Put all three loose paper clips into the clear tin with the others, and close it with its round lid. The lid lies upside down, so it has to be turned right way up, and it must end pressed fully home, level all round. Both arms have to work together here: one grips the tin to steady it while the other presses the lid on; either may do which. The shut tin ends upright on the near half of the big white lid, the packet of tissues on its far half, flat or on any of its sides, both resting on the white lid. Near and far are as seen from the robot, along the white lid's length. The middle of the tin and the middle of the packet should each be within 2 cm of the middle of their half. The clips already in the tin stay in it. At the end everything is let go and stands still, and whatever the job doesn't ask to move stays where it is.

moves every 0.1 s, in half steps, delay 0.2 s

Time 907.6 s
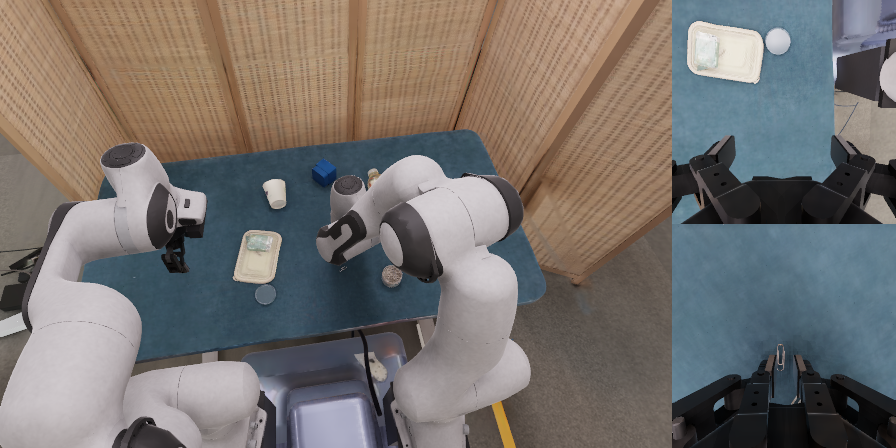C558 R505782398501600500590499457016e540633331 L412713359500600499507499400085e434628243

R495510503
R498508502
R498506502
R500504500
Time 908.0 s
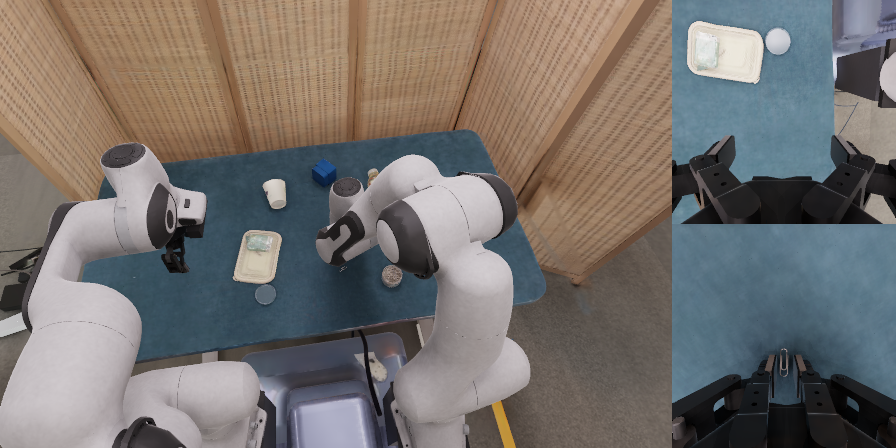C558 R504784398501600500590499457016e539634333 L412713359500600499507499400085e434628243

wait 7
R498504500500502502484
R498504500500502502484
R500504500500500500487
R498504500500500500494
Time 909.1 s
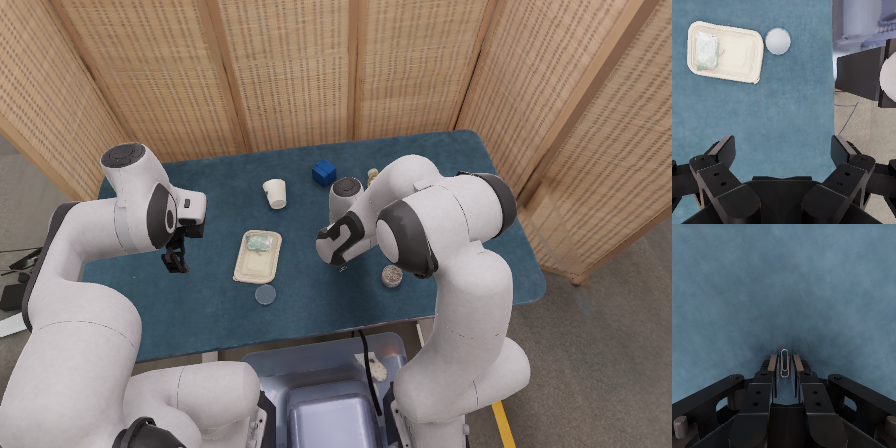C558 R504784398501600500590499456009e539635334 L412713359500600499507499400085e434628243

R505482495500502500494
R511460492498506500494
R534444477498508500494
R550444467498510502494
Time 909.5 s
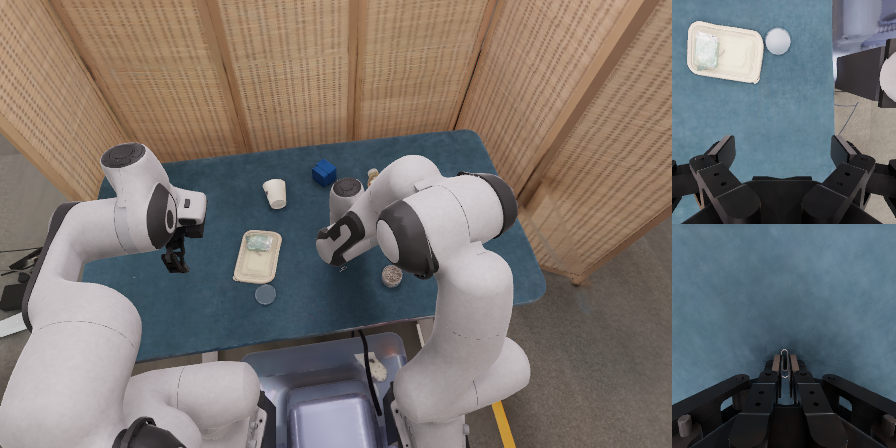C558 R505783398501600500589499455006e540633332 L412713359500600499507499400085e434628243

R555466460500510502494
R550478463500510502494
R546486467500510500494
R552486467500512500494
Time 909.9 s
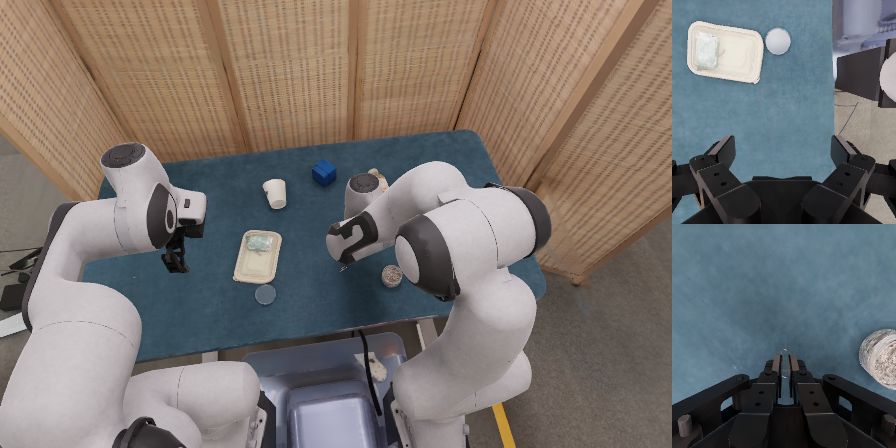C558 R515773392501600499586499448006e545626320 L412713359500600499507499400085e434628243

R554490468502512500494
R547494469502510502494
R527500480
R524502486500504500494
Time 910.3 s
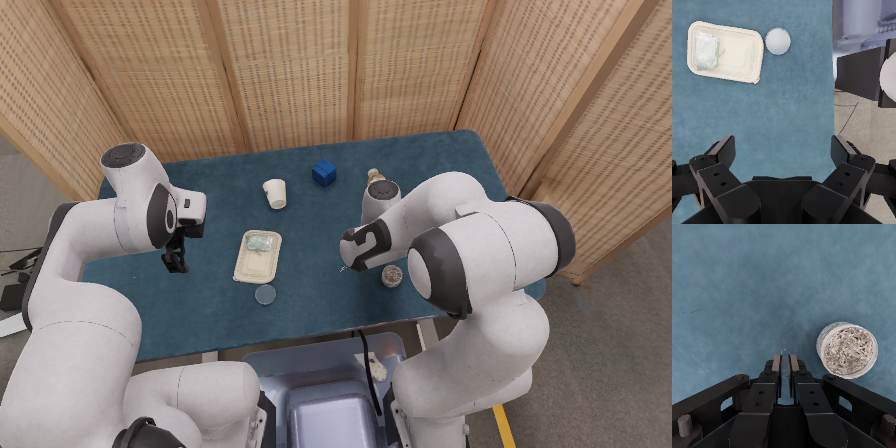C558 R525771385501600500581499441006e549623313 L412713359500600499507499400085e434628243

R524502486500506500494
R529502480
R522500485500504500494
R509500493
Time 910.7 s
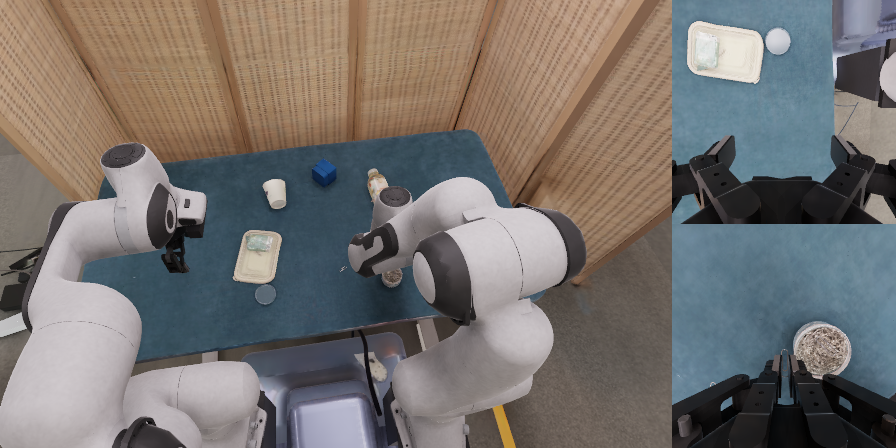C558 R531772382501600500579499438006e550622310 L412713359500600499507499400085e434628243

R507504495
R509508495500502500494
R511510494
R511510496500504500494
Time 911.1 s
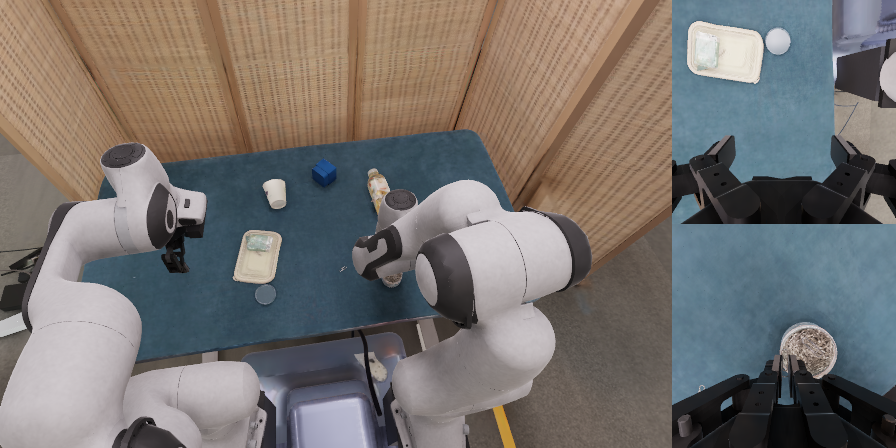C558 R534773380501600499577499437006e551622309 L412713359500600499507499400085e434628243

R509510495
R509508497
R504504499
hold
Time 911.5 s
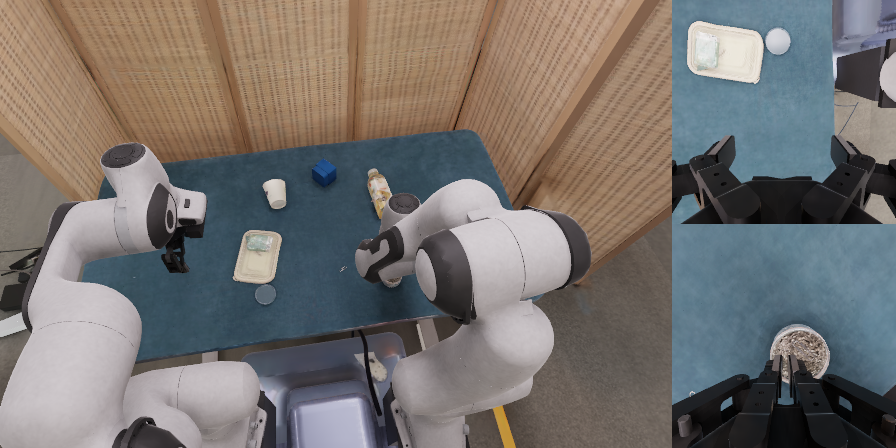C558 R536775379501600499576499435006e551622310 L412713359500600499507499400085e434628243

hold
hold
R500498500502502500514
R500496500502502500510
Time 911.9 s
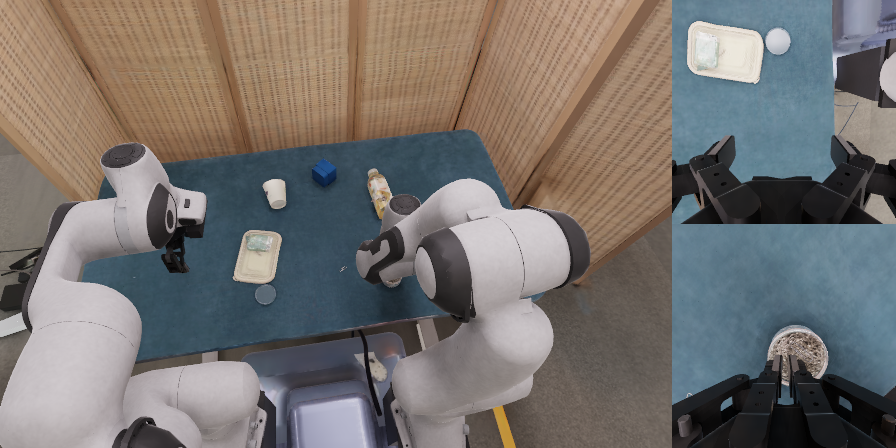C558 R536775379501600499576499435006e551622311 L412713359500600499507499400085e434628243

R486484500500502500509
R471470504500504500500
R448474508500510500500
R440488509500512502500
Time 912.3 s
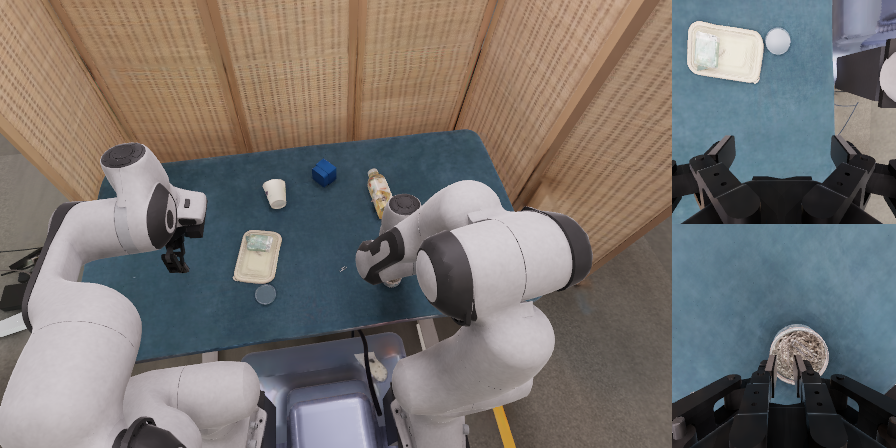C558 R535773379501600500575500434016e551622310 L412713359500600499507499400085e434628243

R436506510498512502500
R437508515498512500500
R437512513500512500500
R440516511500512500500
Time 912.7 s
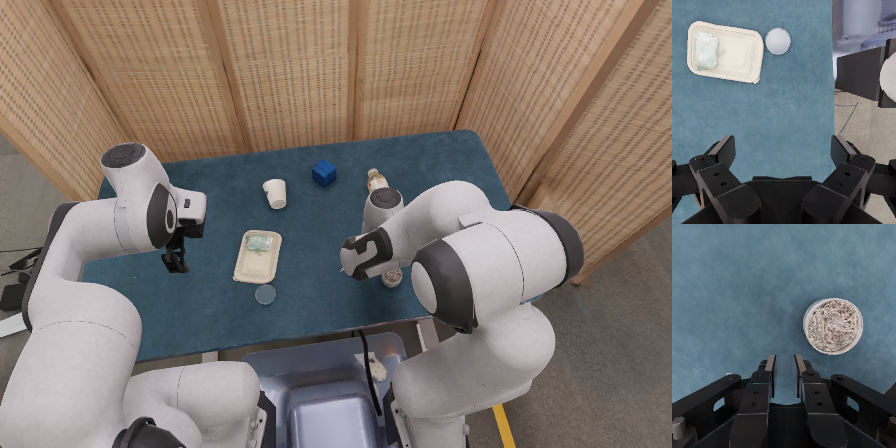C558 R523771381500600500570500429016e548622309 L412713359500600499507499400085e434628243

R444524512500512500500
R447526514500512500500
R466518509500508500500
R477518505500506500500
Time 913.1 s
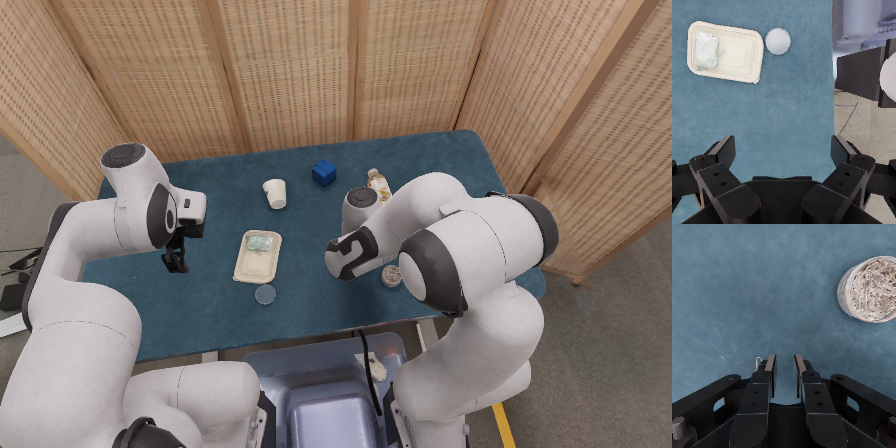C558 R510774383500600500564499423016e545625316 L412713359500600499507499400085e434628243

R479520505502506500500
R475526506502506500500
R481522505500506500500
R491508505
